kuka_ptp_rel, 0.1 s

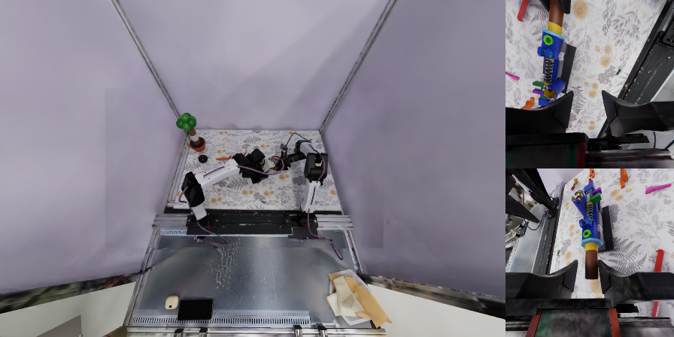R joints -2 127 94 -88 -70 -92, 339 -168 102, -15 94 -30, 88 -1 -47, 46. L joints -54 101 91 -52 8 16, 234 -30 161, 17 -46 -87, -95 -32 -2, 60. Camera -175 -4 972, 50 0 -87, 1 -100 0

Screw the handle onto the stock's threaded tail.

R: PTP_REL {A1 -0.17, A2 -0.37, A3 -0.63, A4 0.61, A5 -0.10, A6 0.31}
R: GRIP(44.8)
L: GRIP(60.1)
